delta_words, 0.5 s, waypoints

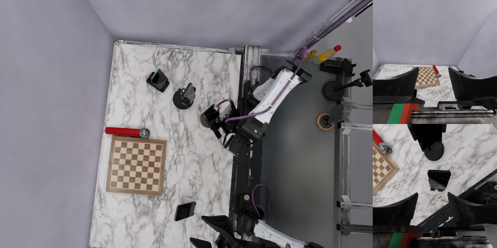R 141 866 90, -55 72 42, 69 10 72, 87. L 42 635 -286, -91 -27 30, 38 -32 87, 87. Camera 1054, 0 100 8, 100 0 0

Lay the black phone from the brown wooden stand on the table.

R right 8 down 8 away 4 tipaway 2 cw 1 tipright 1
